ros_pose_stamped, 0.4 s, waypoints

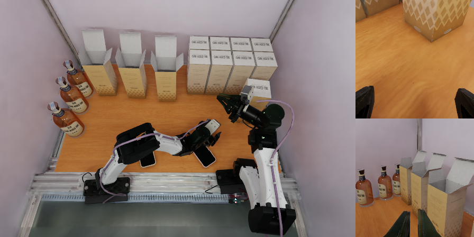R 219 -191 357, 60 80 10, 80 -60 -2, 7. L 228 -216 75, 57 -72 -40, -78 -62 -1, 70. Camera -183 14 945, 48 -5 -87, -8 -100 2
right_pose: {position: {x: 0.2194, y: -0.1912, z: 0.3574}, orientation: {x: -0.604, y: -0.295, z: -0.659, w: 0.337}}
right_gripper: {position: 0.0070}
left_pose: {position: {x: 0.2283, y: -0.2159, z: 0.0753}, orientation: {x: 0.751, y: -0.368, z: 0.496, w: 0.233}}
left_gripper: {position: 0.0699}

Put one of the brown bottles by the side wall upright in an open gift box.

right_pose: {position: {x: 0.2271, y: -0.2110, z: 0.3490}, orientation: {x: -0.658, y: -0.205, z: -0.677, w: 0.257}}
right_gripper: {position: 0.0120}
left_pose: {position: {x: 0.2530, y: -0.1338, z: 0.1307}, orientation: {x: 0.771, y: -0.247, z: 0.555, w: 0.193}}
left_gripper: {position: 0.0697}
